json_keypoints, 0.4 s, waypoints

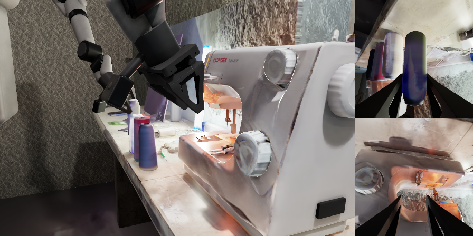R 380 -359 191, 53 11 -84, -20 98 1, 39. L 344 58 117, 53 -46 -71, 66 75 0, 37. Camera 225 -769 256, 30 93 -20, 95 -31 0
{"right": {"points": [315.7, -372.8, 291.4, 385.3, -388.4, 190.4, 373.7, -330.2, 190.8]}, "left": {"points": [280.1, 113.1, 202.5, 362.4, 79.4, 117.0, 324.9, 36.5, 116.9]}}

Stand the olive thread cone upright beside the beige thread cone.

{"right": {"points": [315.7, -372.8, 291.3, 385.4, -388.7, 190.4, 373.7, -330.0, 190.8]}, "left": {"points": [278.0, 113.1, 174.9, 348.2, 65.5, 89.5, 335.1, 50.4, 89.5]}}
